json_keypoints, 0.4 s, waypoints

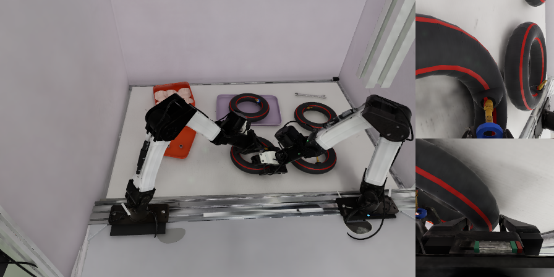R 175 -52 29, 18 64 -74, -92 -16 -35, 43. L 253 -57 62, 15 -80 -58, -18 -60 78, 19. Camera -560 187 939, 71 -3 -71, -4 -100 0
{"right": {"points": [154.4, -129.4, 118.2, 204.6, -47.1, 40.0, 146.2, -57.2, 17.5]}, "left": {"points": [235.4, 38.8, 131.5, 249.8, -69.1, 77.3, 256.9, -45.6, 46.7]}}

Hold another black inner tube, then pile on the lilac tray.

{"right": {"points": [153.7, -130.0, 116.4, 199.4, -49.6, 35.3, 149.0, -58.4, 16.5]}, "left": {"points": [237.0, 35.1, 130.0, 251.7, -71.7, 74.4, 258.0, -50.9, 47.1]}}
